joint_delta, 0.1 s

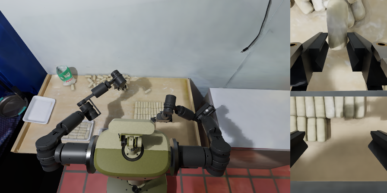R joints -35 84 35 -117 47 127 77, 322 -168 120, 25 2 -97, 3 -100 -2, 78. L joints -147 -103 144 -51 -23 87 -55, 633 166 92, 31 2 -95, 9 -100 1, 25. Camera -168 -37 1218, 54 -1 -84, 2 -100 2

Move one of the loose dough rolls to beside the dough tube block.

L545562517347466533605499
